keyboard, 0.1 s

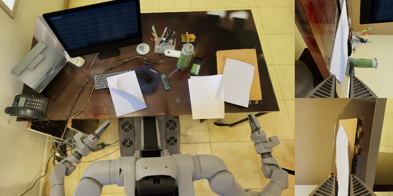R 660 1142 272, -7 19 98, 11 98 -18, 22. L -258 1153 226, 62 14 77, 9 -99 11, 25. Camera 1200, 0 95 33, 100 0 0

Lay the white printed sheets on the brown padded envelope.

-
